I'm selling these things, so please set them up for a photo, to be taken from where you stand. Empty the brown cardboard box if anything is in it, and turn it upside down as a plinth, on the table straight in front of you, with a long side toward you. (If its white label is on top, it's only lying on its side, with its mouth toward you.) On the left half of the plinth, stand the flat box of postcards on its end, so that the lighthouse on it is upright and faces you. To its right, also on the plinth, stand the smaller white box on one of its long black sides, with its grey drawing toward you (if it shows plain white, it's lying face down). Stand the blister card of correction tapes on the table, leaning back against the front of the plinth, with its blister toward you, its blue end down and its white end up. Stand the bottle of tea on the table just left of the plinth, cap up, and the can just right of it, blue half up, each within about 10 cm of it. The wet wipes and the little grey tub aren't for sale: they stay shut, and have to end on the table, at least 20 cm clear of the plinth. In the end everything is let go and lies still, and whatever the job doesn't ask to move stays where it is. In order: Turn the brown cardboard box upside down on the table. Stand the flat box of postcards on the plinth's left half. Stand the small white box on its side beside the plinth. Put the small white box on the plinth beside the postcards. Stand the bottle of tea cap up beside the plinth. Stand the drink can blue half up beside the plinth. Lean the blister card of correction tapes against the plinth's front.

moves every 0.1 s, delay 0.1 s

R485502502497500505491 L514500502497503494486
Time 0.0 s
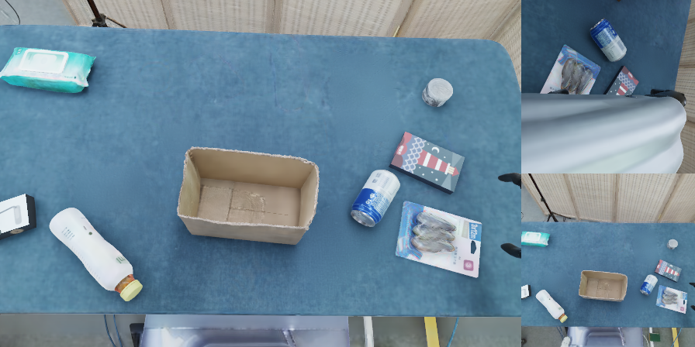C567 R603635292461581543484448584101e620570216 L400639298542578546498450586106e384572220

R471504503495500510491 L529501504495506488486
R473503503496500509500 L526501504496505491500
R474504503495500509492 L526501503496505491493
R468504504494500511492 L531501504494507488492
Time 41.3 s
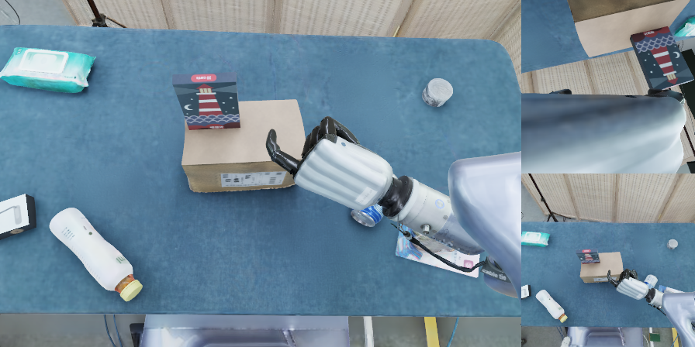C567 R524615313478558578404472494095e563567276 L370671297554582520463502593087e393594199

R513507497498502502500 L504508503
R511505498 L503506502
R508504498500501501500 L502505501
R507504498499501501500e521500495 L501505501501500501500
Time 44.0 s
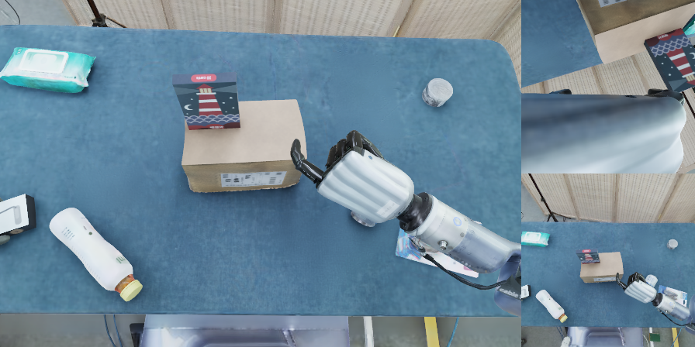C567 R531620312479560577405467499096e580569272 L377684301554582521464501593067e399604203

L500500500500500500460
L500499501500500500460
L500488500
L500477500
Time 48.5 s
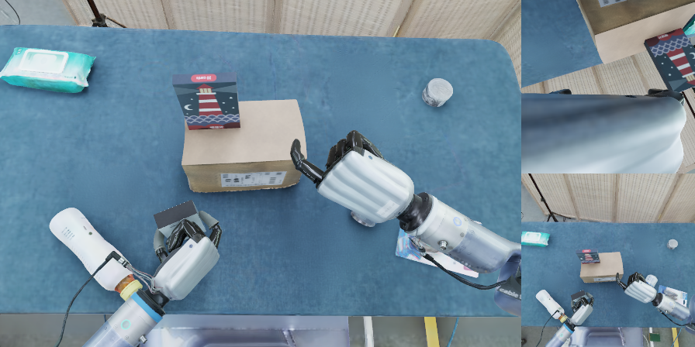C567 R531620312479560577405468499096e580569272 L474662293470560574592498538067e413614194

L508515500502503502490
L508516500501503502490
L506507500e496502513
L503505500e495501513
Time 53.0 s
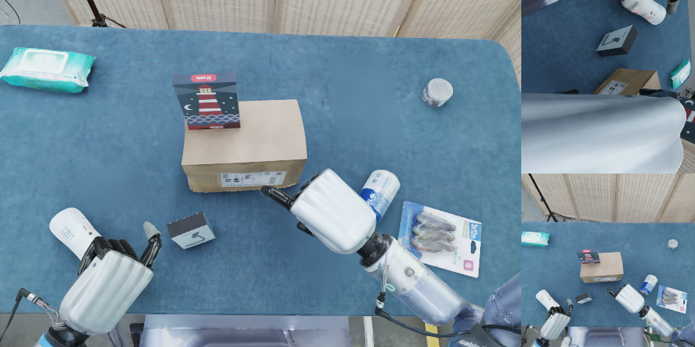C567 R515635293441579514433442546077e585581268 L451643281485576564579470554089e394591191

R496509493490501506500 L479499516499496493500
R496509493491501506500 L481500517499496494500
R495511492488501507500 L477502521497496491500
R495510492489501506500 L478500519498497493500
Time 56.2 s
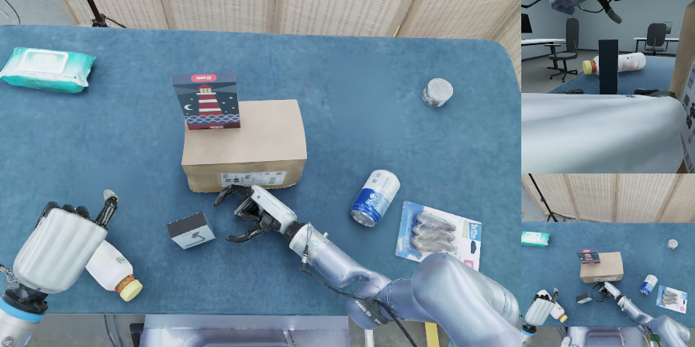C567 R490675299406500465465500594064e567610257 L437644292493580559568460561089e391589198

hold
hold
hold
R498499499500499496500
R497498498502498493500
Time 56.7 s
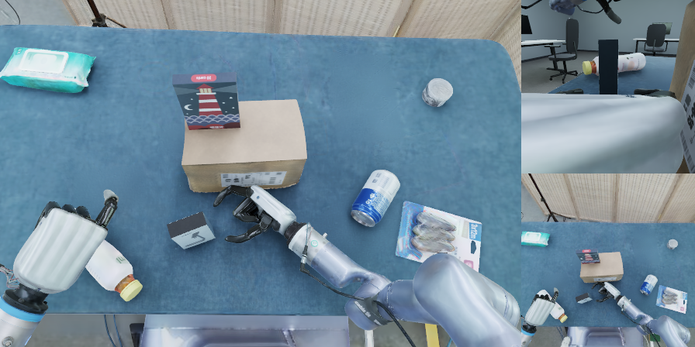C567 R490676299406502465465500594064e567610257 L437644292493580559568460561089e391589198

R490497497501499497500
R483499495
R480501492
R481500492
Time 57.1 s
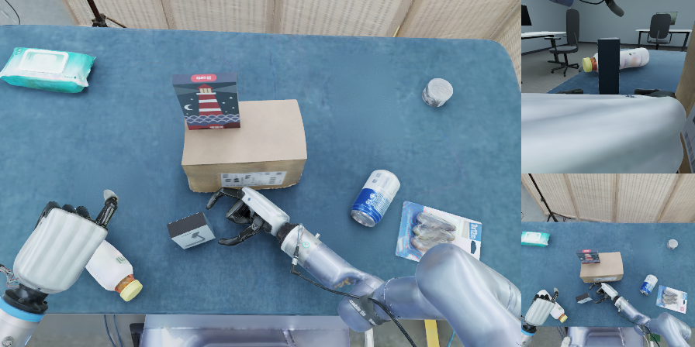C567 R484675297407506464464500593064e567608259 L437644292493580559568460561089e391589198

R485500494
R488500495
R494500498500500500460
R498500499500500500460
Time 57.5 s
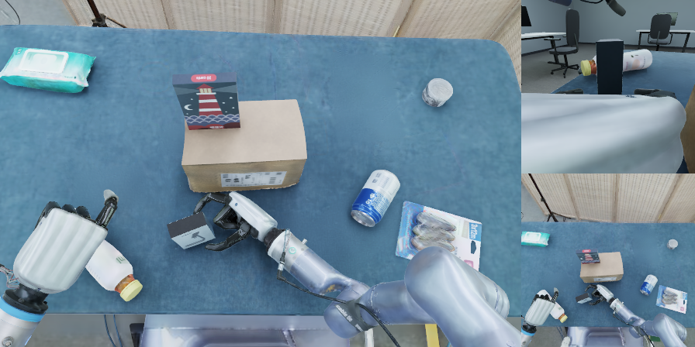C567 R480676295407506464464501593051e564609259 L437644292493580559568460561089e391589198

R499500501500500500468
R499499501500500500479
R499499500500500500479
R500499500500500500479
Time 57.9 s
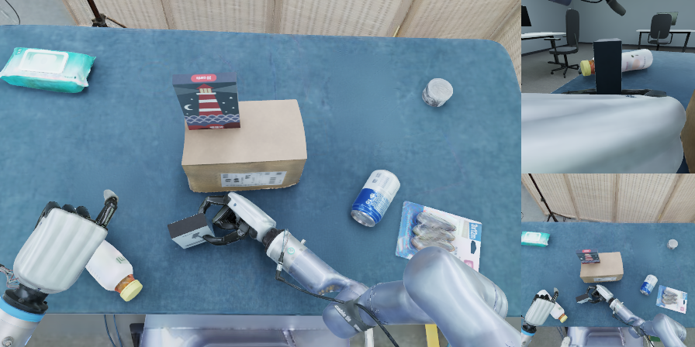C567 R480676295407506464464501593026e565608259 L437644292493580559568460561089e391589198

R500488501
R500477501
R500471501e517482511
R500470501e517483509
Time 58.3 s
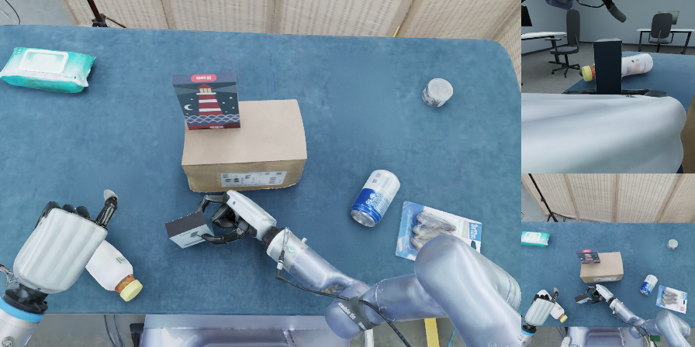C567 R479669295407507463463501593026e567605262 L437643292493580559568460561089e391589198

R500482501
R500494502
hold
hold
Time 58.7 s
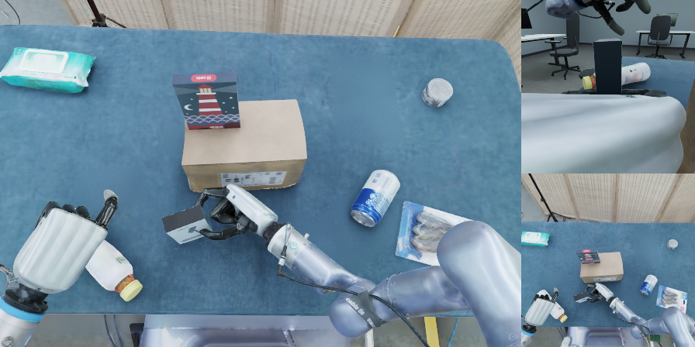C567 R480664295407507464464501593026e571600264 L437643292493580559568460561089e391589198

hold
R507486503501502493490
R515472505503503485490
R517462508502503484490
R517463508502504484490
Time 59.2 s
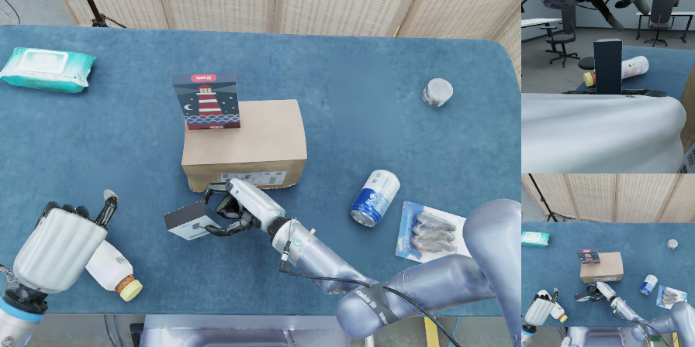C567 R483658296409522466466503594026e574591268 L437643292493580559568460561089e391589198

R517464508503504483490
R517465508502503483490
R517464508503503483490
R517464507504503483490
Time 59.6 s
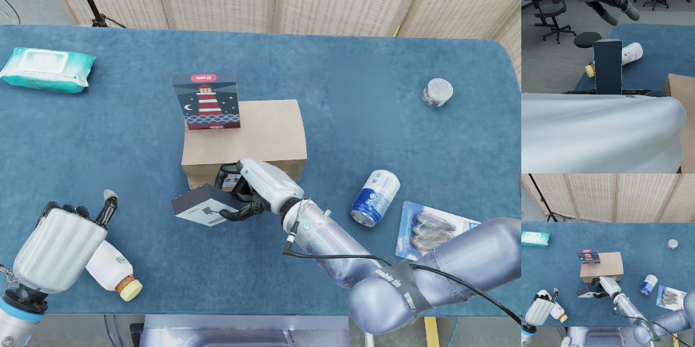C567 R492643300417549472472508596026e572565274 L437643292493580559568460561089e391589198

R516467508504503482490
R516470511504503482490
R514476514504503483490
R513481516504503483490
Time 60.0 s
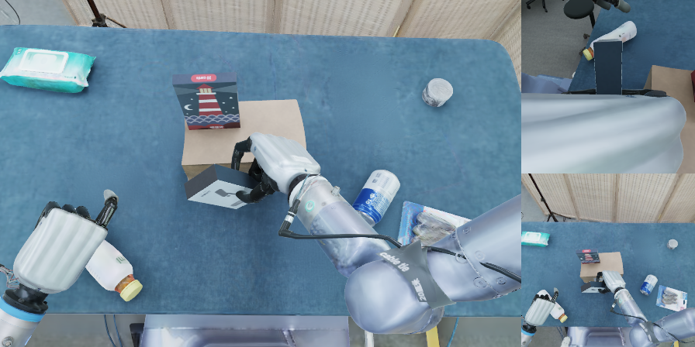C567 R499631304432571479479509597026e563543272 L437643292493580559568460561089e391589198

R512487520504503482490
R512491524505503482490
R512495525505503483490e478489493
R511497525505503483490e479495495
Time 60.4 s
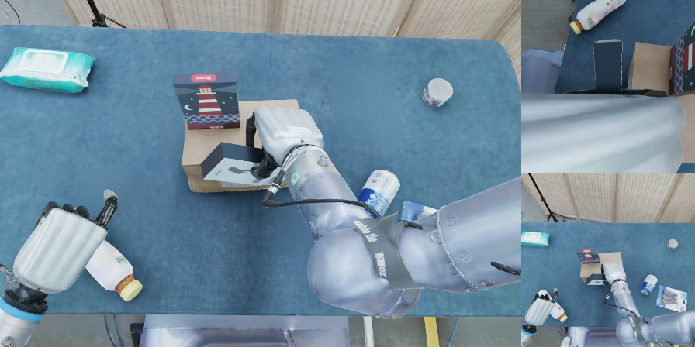C567 R504628313453587486484507598026e553532268 L437643292493580559568460561089e391589198

R511498525504504483490
R511498525504504483490
R511498525505503483490
R511498525505503483490
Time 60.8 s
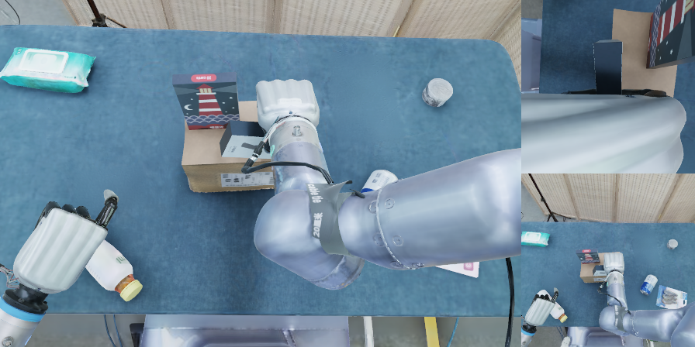C567 R509627322474596492489505599026e545532266 L437643292493580559568460561089e391589198

R511501524505503484490
R510504522504503486490
R508511514503502490490
R505514509502501494490
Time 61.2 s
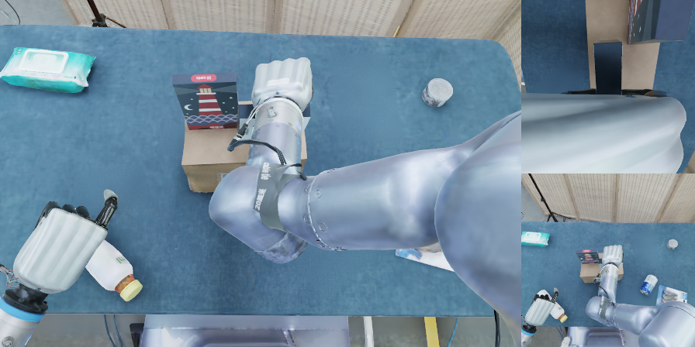C567 R513628331495600499493501600026e535537266 L437643292493580559568460561089e391589198

R504512505501501496490
R502509503
R503509501
R502509501
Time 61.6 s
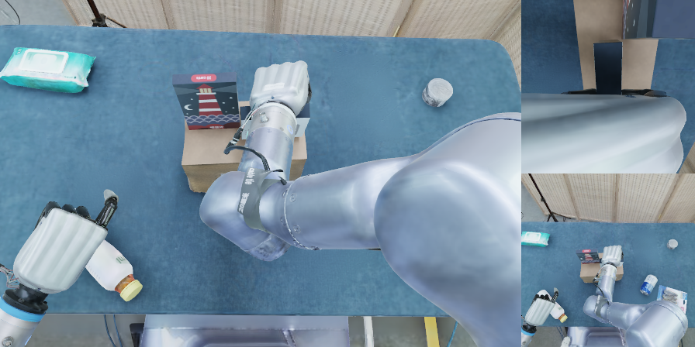C567 R513633333499600500494500600026e532542267 L437643292493580559568460561089e391589198

R503507502
R502504501
R502505501
R502506501
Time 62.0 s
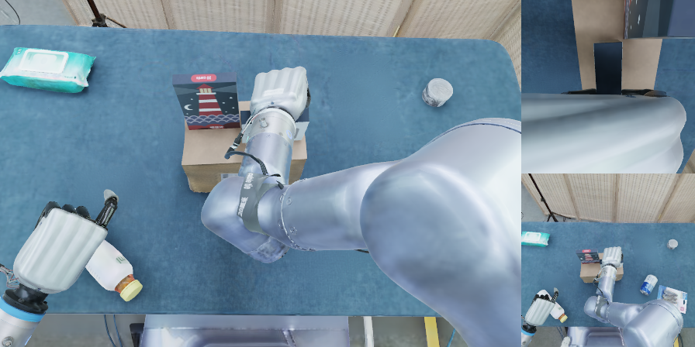C567 R513636333499600500494500600026e531544268 L437643292493580559568460561089e391589198

R503506501
R503503501
R503502501
R503502500500500499537
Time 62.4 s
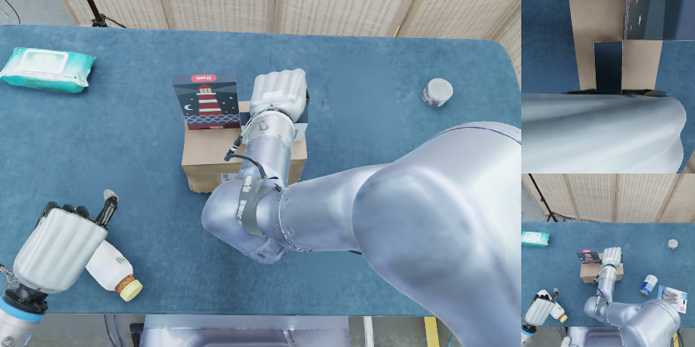C567 R513637333499600501494499600026e531545268 L437643292493580559568460561089e391589198

R503502500500500499537
R502502500499500499525
R502501500499500500506
hold
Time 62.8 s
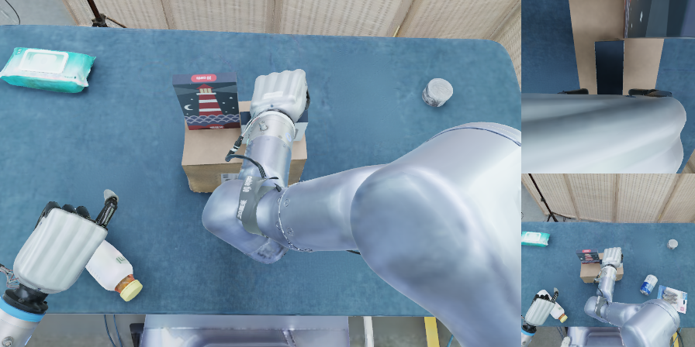C567 R513637333500600500494500600051e531545268 L437643292493580559568460561089e391589198

hold
hold
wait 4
R501489499 L494511492495499499500
R502478499 L488521483490499497500
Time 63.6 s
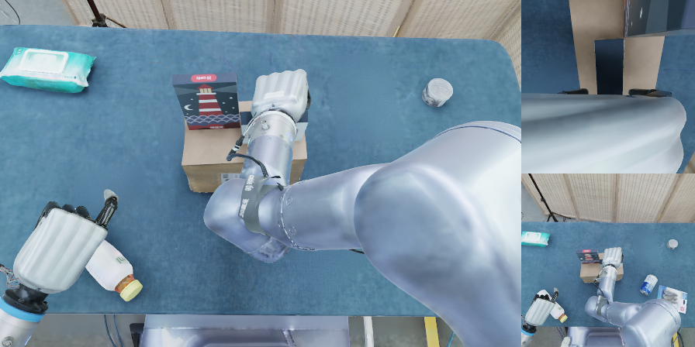C567 R514636333500600499494501600051e532543268 L437644291494581558568461562089e390589198

R500476500 L486523482490499498500
R506478496502500501500 L486524483490498499500
R514479492502499502500 L486527482489498498500
R513483494 L488522486492499499500
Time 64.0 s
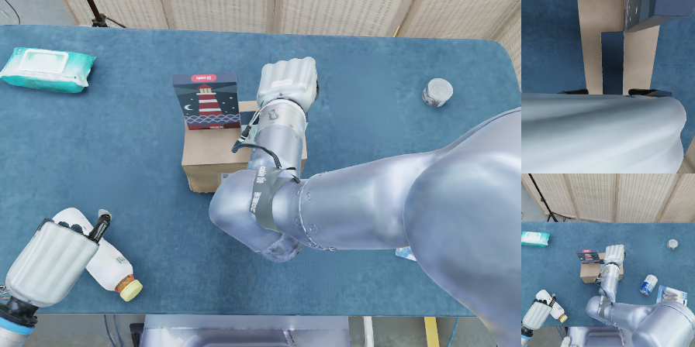C567 R516628332499600501494499600051e535537266 L432653285497589546566467568089e390586197

R520487492502500501505 L491520492495500500500
R527490488503499502505 L493521494495500499500
R530490488503499501500 L494522495495499499500
R525492490 L497517499
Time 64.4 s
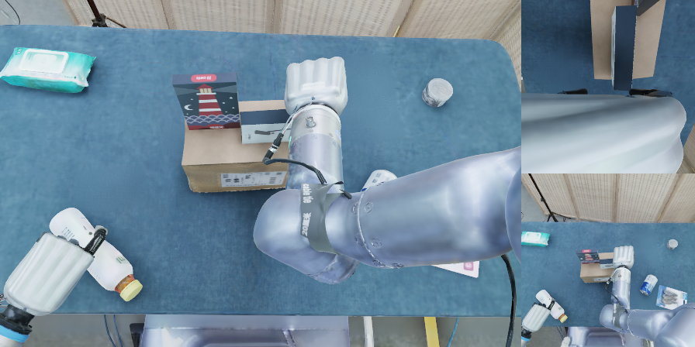C567 R527622327496600504492495600053e543531265 L428663281497593537565473571089e390587199

R520495492502499501500 L499513501
R517497493e516499503 L500510501
R514498494501499500500 L500508501
R510497496 L501506501499501500500
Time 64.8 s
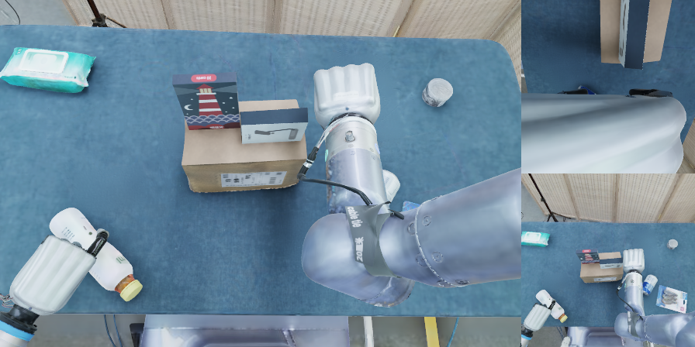C567 R533621324495600506491493599053e549529265 L428667281497593537564474572090e391590200

R509498496501500501500 L501505501
R508498497 L500505501
R507498497 L499506500
R506498498502500500500 L500505500
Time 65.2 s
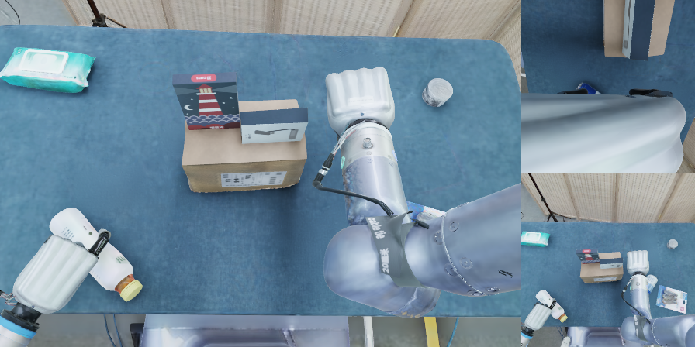C567 R536620323495600507491493599053e551529265 L427669281497593536565474572090e391592201

R507498498 L500504500
R505500498 L501503501
R502499499 L501502501
hold
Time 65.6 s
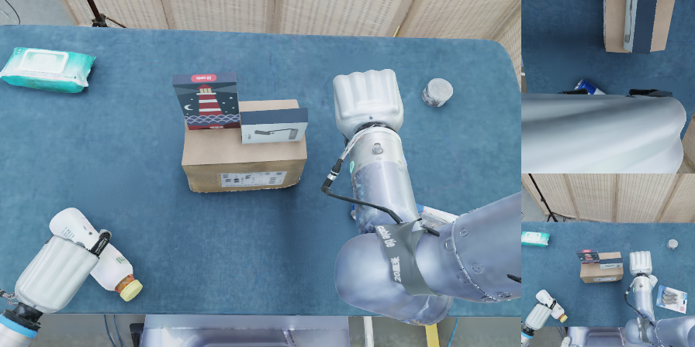C567 R538620322495600508491491599053e552529265 L427670282498593536565474572090e392593201

hold
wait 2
L500508502
L500516505
L500518507
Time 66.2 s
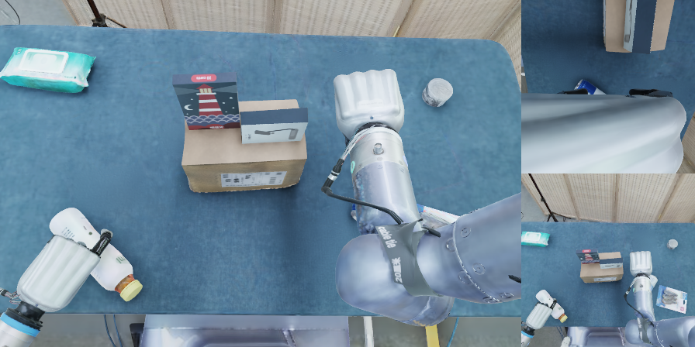C567 R539620322495599508491491599053e553528265 L427674282497593536565474572090e393595203

L501517507
L501513506
L501510505
L501504503500500500460
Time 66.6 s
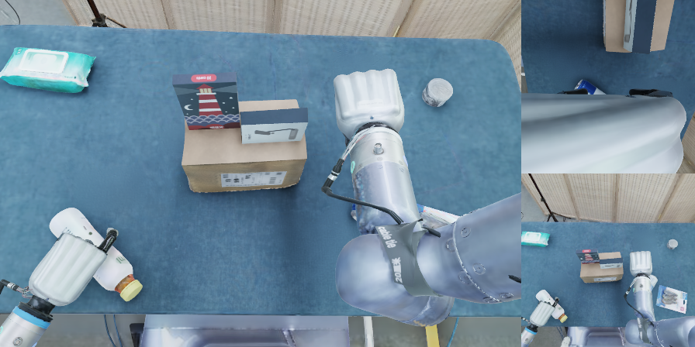C567 R539620322495599508491491599053e553528265 L427680285498593536565474572090e395600206

L501501501500500500460
L500501500499500500460
L500501499500500500460
L500501499500500500460
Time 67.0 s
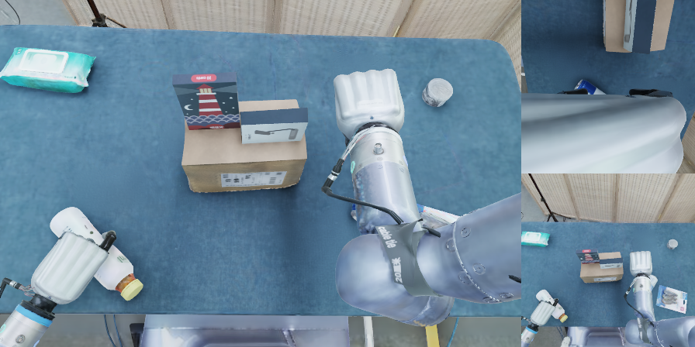C567 R539620322495599508491491599053e553528265 L427680285498593536565474572056e395601206

L500500500500500500460
L500489500
L500478500
L499470501
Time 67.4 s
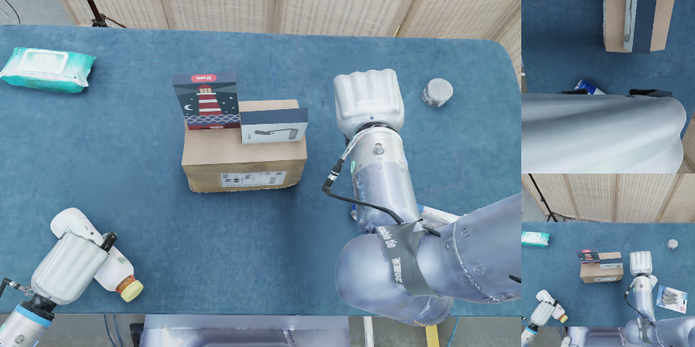C567 R539620322495599508491491599053e553528265 L428678285497594534565476572056e394599205

L498468502
L498480502
L498491502
L498496502
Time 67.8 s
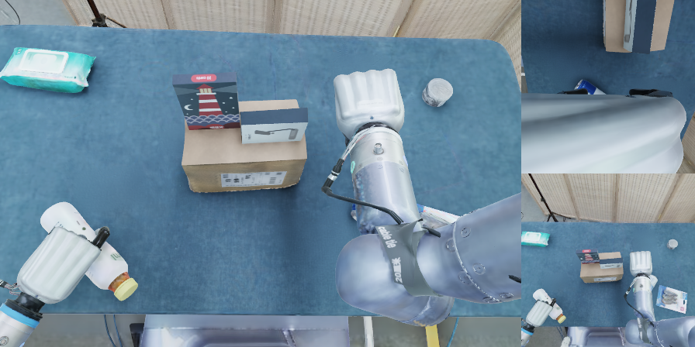C567 R539620322495599508491491599053e553528265 L428670284498594534565475572056e391592203

L499495502
L500495502
L500495502
L500496502
L500497502
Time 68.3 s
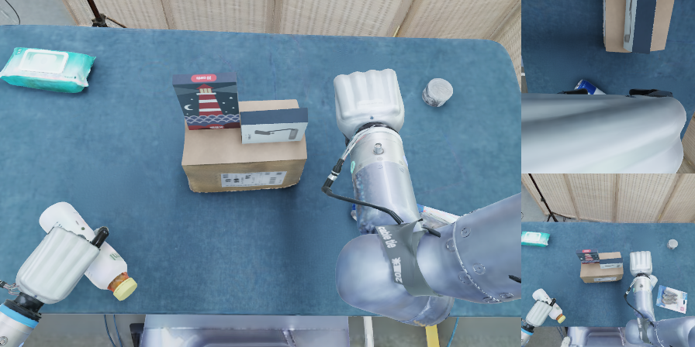C567 R539620322495599508491491599053e553528265 L427669285498594535565475572056e391592203

hold
hold
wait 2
L504496509496498493490
L508492518492496486490
